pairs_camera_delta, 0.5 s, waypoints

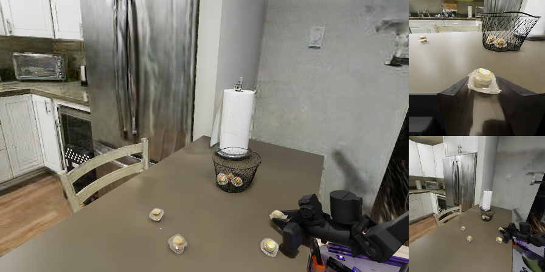R 222 240 728, -71 -1 71, 69 -23 68, 38. Camera 496, 6 -94 -35

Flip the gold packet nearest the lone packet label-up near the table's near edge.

position x=+1 y=+5 z=+2 rotation rx=-0.3 ry=+0.1 rz=-0.1 grip=-3
